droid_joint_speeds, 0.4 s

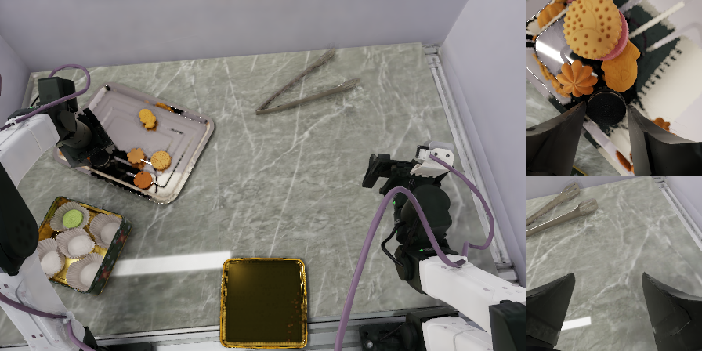R joints 3 77 12 54 13 7, 344 -317 118, 97 -16 -18, -18 -98 -8, 83. L joints 5 126 92 -35 -9 -23, 466 365 22, 33 19 -92, 51 -86 0, 54. Camera 47 -30 790, 39 -1 -92, -7 -100 -2

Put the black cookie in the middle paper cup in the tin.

[0.00, 0.00, 0.00, 0.00, 0.00, 0.00, 0.00, 0.00, 0.00, -0.01, 0.00, 0.00, 0.00, 0.35]
